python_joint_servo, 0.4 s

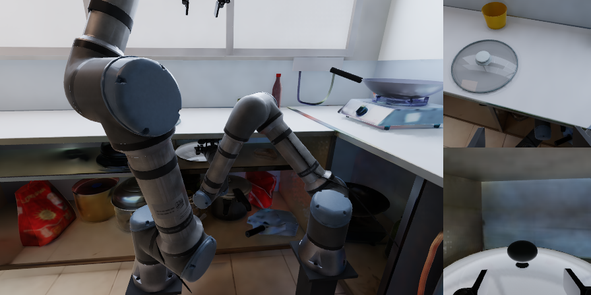R joints -33 -134 -111 62 44 2, 625 101 508, 98 20 -5, 21 -98 0, 78. L joints -131 -76 -41 -128 122 -49, 208 110 1073, 62 17 -77, 26 -97 0, 88. Camera -554 122 935, 93 -9 -35, -10 -100 0
right.servo_j([-0.567, -2.343, -1.941, 1.078, 0.776, 0.043])
right.gripper.move(0.078)
left.servo_j([-2.279, -1.335, -0.711, -2.231, 2.133, -0.850])
left.gripper.move(0.088)

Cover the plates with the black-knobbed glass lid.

right.servo_j([-0.505, -2.312, -2.037, 1.149, 0.713, 0.038])
